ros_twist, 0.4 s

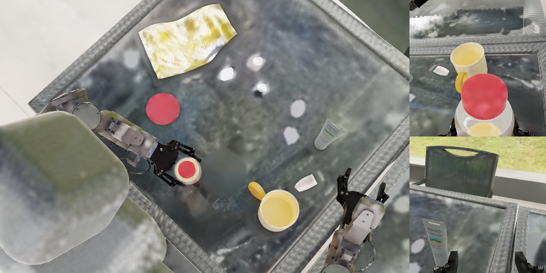R 464 -331 198, 92 27 -29, 28 -96 0, 70. L 241 -15 152, 22 -88 -42, -97 -16 -17, 59. Camera 51 -226 1322, 23 19 -96, 65 -76 0

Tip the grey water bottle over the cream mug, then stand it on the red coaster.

right_twist: {linear: {x: 0.000, y: 0.000, z: 0.000}, angular: {x: 0.00, y: 0.00, z: 0.00}}
right_gripper: {position: 0.070}
left_twist: {linear: {x: 0.096, y: -0.084, z: 0.008}, angular: {x: 0.29, y: -0.39, z: -0.03}}
left_gripper: {position: 0.018}
